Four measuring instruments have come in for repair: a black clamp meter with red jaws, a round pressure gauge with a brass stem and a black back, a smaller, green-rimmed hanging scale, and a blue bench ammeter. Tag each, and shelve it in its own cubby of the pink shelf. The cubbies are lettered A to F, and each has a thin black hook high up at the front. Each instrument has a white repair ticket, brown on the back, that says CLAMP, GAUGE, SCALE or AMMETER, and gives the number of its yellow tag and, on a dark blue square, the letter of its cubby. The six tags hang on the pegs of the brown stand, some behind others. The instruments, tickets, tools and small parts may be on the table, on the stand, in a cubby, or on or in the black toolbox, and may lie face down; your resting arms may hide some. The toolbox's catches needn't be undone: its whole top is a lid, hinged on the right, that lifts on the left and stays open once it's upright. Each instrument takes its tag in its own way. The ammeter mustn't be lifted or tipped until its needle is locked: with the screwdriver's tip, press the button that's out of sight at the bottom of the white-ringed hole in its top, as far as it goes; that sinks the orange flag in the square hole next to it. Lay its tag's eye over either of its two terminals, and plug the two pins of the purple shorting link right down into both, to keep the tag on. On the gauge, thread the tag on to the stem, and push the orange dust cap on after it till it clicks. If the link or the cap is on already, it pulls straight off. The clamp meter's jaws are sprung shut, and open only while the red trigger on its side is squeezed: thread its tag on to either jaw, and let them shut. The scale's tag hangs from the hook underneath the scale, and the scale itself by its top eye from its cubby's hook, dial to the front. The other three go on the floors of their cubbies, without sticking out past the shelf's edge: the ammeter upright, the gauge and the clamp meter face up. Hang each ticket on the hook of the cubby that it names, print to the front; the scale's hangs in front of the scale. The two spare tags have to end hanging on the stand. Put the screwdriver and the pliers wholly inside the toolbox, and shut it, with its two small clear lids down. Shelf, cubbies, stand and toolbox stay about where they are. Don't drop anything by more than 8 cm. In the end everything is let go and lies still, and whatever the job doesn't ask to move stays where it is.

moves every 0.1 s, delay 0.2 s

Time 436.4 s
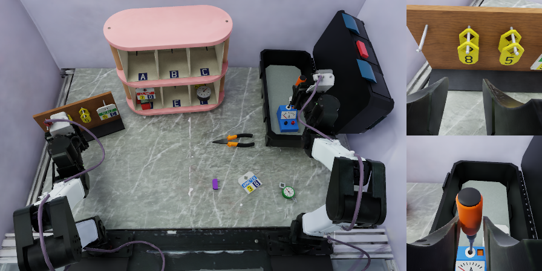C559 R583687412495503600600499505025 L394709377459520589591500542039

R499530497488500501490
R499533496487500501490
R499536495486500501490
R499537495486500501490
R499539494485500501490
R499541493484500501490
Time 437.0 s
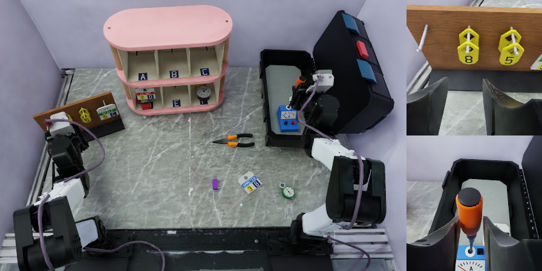C559 R583687412495503600600499505025 L394709377459520589591500542039

R499543493483500502490
R498546492482500502490
R498549492481500502490
R498551491480500502490
R498553491479500502490
R498556490478500502490
R498558490478500502490
R498558490478500502490
R498558490478500502490
R498558490478500502490
R498558490478500502490
R498558490478500502490
R498558490478500502490
R498558490478500502490
R498558490478500502490
R498552490480500502490
R498547490481500502490
R498543490483500501490
R498538490485500501490
R498534490486500501490
R498530490488500501490
R498525491489500501490
R498521491491500501490
R499516492492500501490
R499512492494500501490
R499507493495500500490
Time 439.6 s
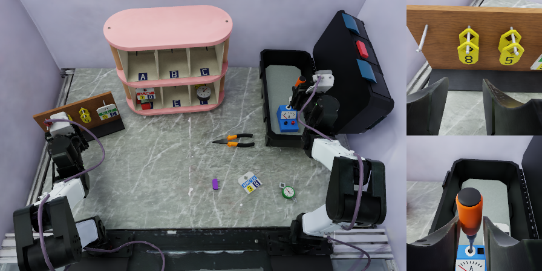C559 R583687412495503600600499505025 L394709377459520589591500542039

R499503493497500500490
R499498494498500500490
R499494495500500500490
R499490496502500500490
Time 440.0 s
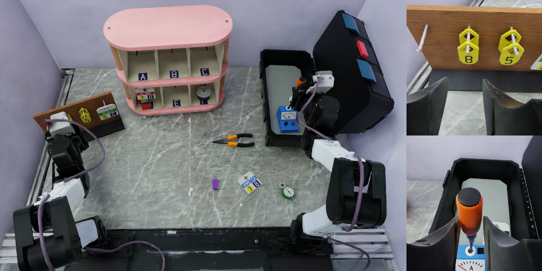C559 R583687411495503600600499505025 L394709377459520589591500542039

R499486496503500500490
R499483496504500500490
R499479496505500499490
R499474495507500499490
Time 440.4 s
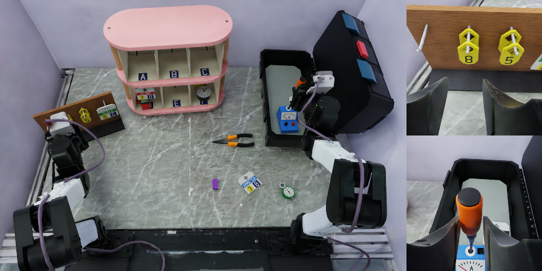C559 R583686411495502600600499505025 L394709377459520589591500542039

R499470494508500499490
R502472492506503503490
R506474491504506506490
R508472481500510510490
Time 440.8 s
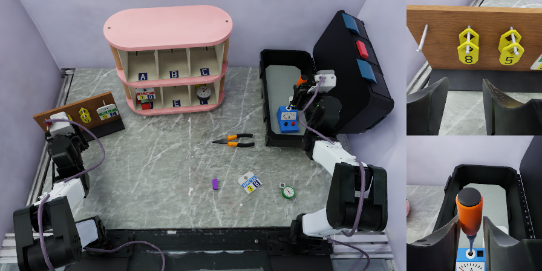C559 R583681410495498600600499505025 L394709377459520589591500542039

R509472471496515515490
R511475460490521521490
R512481454485526525490
R512494453480528529490
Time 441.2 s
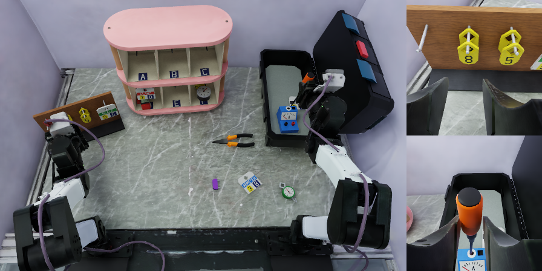C559 R585671401508498600599510492025 L394709377459520589591500542039

R514505454477530531490
R516518453475531532490
R514526452474531532490
R511531451473530532490
